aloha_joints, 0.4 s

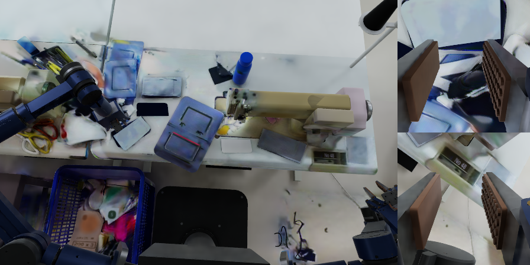R joints -87 71 149 -97 146 -28, 230 -504 315, 55 0 -84, 51 -80 33, 30. L joints -4 29 -94 79 -79 -81, 436 332 148, 5 3 -100, -55 84 0, 31. Camera 144 20 1174, 26 1 -97, 5 -100 0
[-0.063, 0.513, -1.644, 1.383, -1.385, -1.417, 0.41, -1.518, 1.248, 2.606, -1.693, 2.549, -0.493, 0.40]

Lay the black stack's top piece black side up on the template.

[-0.010, 0.598, -1.581, 1.376, -1.352, -1.568, 0.42, -1.518, 1.248, 2.606, -1.693, 2.549, -0.493, 0.42]
